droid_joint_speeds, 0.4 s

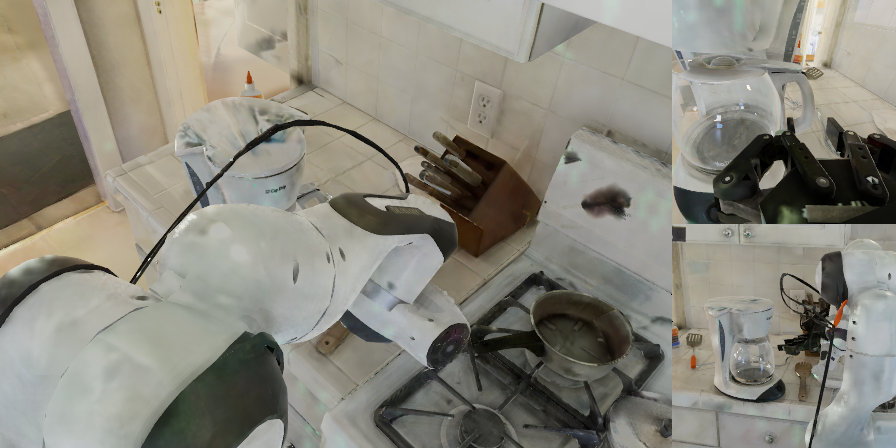R joints -4 5 3 -130 103 123 40, 623 163 144, 52 81 -26, 85 -52 9, 42. Camera 18 -226 816, 62 40 -68, 55 -84 0

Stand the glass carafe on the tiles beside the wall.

[0.01, 0.35, 0.00, 0.39, -0.22, -0.18, -0.07, 0.52]
